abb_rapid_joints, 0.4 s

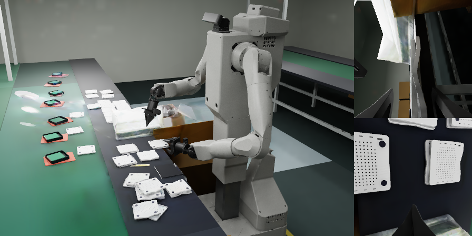R joints -1 -46 22 122 37 -31 67, 465 -197 120, 39 26 -88, 91 2 41, 0. L joints 15 34 -76 -96 -61 11 -20, 374 -125 11, 56 -82 -5, -3 3 -100, 44. Camera 972 1695 876, -33 -88 -34, -94 35 0
T_ROB_R: MoveAbsJ [-1.1,-46.5,22.4,122.0,37.2,-30.9,67.1], vmax, fine, tool0;
T_ROB_R: g_MoveTo 0.0;
T_ROB_L: MoveAbsJ [14.7,34.2,-75.7,-95.6,-60.8,11.3,-20.5], vmax, fine, tool0;
T_ROB_L: g_MoveTo 44.4;

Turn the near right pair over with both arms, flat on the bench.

T_ROB_R: MoveAbsJ [-1.1,-46.4,22.2,122.2,37.4,-30.9,67.1], vmax, fine, tool0;
T_ROB_L: g_MoveTo 42.4;
